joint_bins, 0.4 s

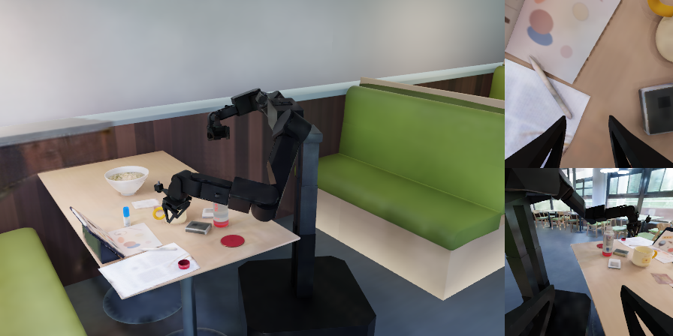R joints -51 80 68 -94 -7 74 -75, 374 -318 228, -16 99 -2, 99 16 0, 70. L joints 37 -49 -29 86 58 -18 -84, 594 347 110, 27 -14 -95, -56 -83 -3, 45. Torso joints 100. Base. Camera 478 1932 879, -11 -93 -34, -99 12 0

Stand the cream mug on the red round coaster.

128 128 128 128 128 128 128 184 187 136 43 131 148 183 111 117 128 128 128 128
